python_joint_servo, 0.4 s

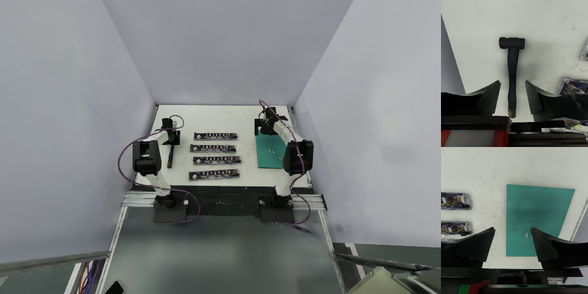R joints 5 104 82 -39 3 3, 421 -272 123, 50 0 -87, 0 -100 0, 84. L joints 3 104 65 -24 -9 4, 391 356 51, 45 18 -87, 6 -98 -17, 60. Camera -175 7 967, 50 1 -86, 0 -100 -1
right.servo_j([0.085, 1.816, 1.437, -0.687, 0.055, 0.061])
right.gripper.move(0.084)
left.servo_j([0.046, 1.821, 1.136, -0.413, -0.150, 0.078])
left.gripper.move(0.060)

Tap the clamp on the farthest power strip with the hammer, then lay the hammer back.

right.servo_j([0.083, 1.821, 1.450, -0.685, 0.047, 0.059])
right.gripper.move(0.085)
left.servo_j([0.052, 1.808, 1.115, -0.381, -0.146, 0.083])
